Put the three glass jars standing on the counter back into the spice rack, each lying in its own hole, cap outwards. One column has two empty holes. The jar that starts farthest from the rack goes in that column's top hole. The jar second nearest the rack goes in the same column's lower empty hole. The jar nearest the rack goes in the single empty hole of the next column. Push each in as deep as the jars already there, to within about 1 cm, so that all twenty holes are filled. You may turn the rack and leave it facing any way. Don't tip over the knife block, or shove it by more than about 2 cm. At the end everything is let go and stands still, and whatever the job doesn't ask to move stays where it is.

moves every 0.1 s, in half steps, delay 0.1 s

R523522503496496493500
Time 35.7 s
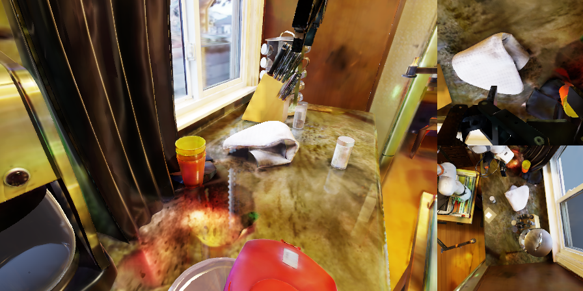C529 R544511381493599513446507416087e651448308

R542542505490492484500
R547546507491492483500
R557554511489488480500
R564560512489486477500
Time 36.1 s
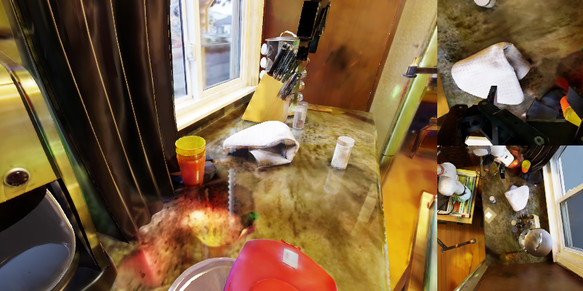C529 R549517381500600508448507415087e650448309

R574566514487484476500
R579568514487484473500
R581570515487484473500
R581570515487484473500
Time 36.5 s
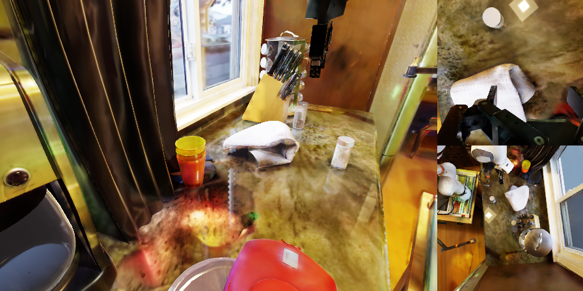C529 R559527383512599502455507411087e648447311

R561548512490488482500
R561548512489488480500
R567550512489486477500
R575560512487484476500
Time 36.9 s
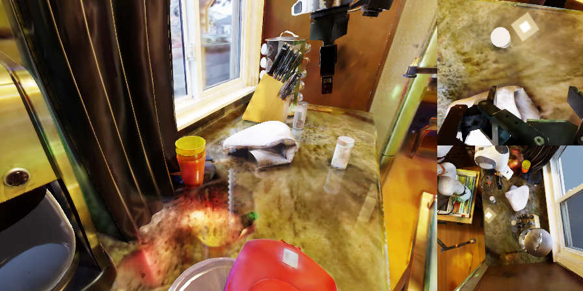C529 R567535384522597497461506408087e646447314

R558546512490488482500
R561550512489488480500
R565550514487488479500
R568554514489488477500
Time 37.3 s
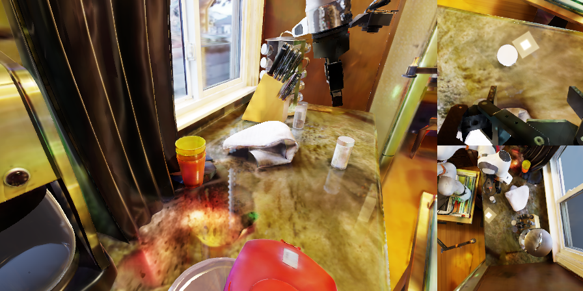C529 R575543384532594493466504406087e643446316

R558546512490490482500
R552540512491490483500
R547532510491490486500
R544526510493490487500
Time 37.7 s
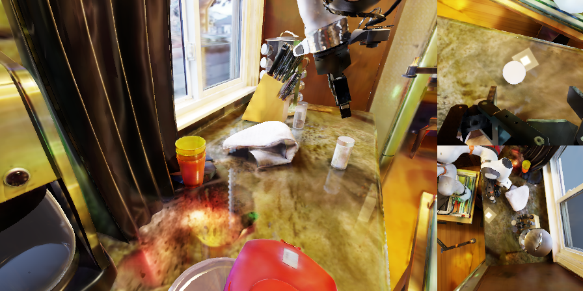C529 R582551385541591490471503404087e640446319

R540522508493492490500
R534518508494494492500
R531514508494494492500
R528512508496494493500
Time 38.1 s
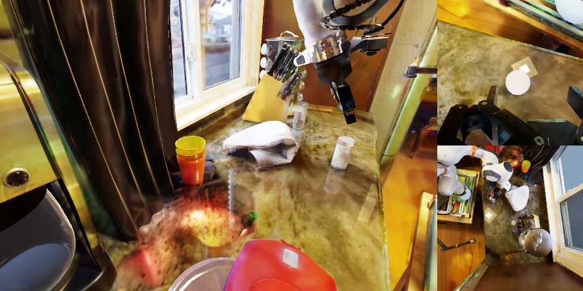C529 R585554386545589489473501404087e639446321

R528512508496496493500
R528512508496496493500
R527510507497496494500
R521506507499496496500
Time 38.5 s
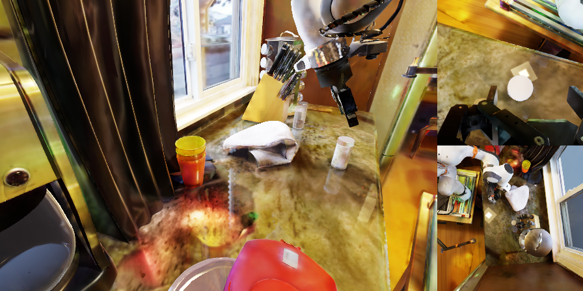C529 R588556386547587488475500403087e637446322

R518502507
R516500507
R514498506
R513498507
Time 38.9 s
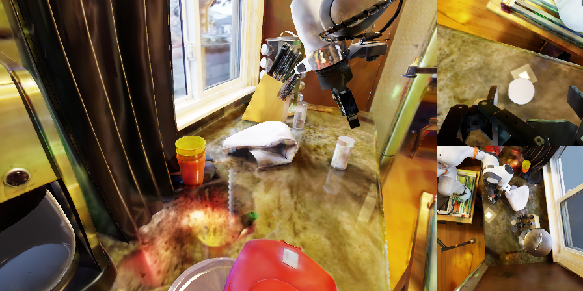C529 R588557386548587488475500403087e637446322

R511498506
R508498503
R506498500
hold
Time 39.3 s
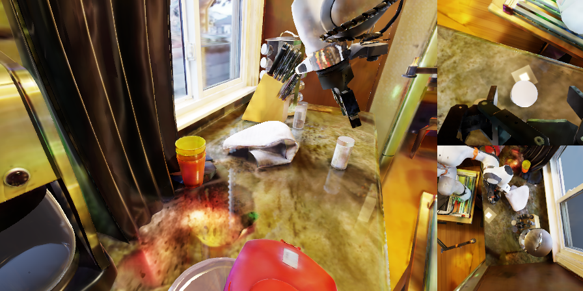C529 R590557387549586488476500403087e637446322

hold
hold
hold
hold
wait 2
